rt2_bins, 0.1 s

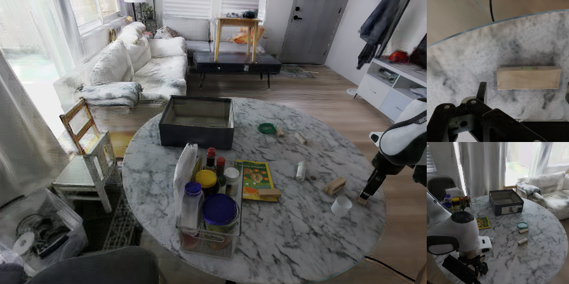R 371 -268 33, -1 0 -100, -10 99 0, 88. Camera 361 470 583, 59 -53 -61, -63 -77 6

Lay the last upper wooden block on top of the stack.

0 128 128 127 128 129 128 0
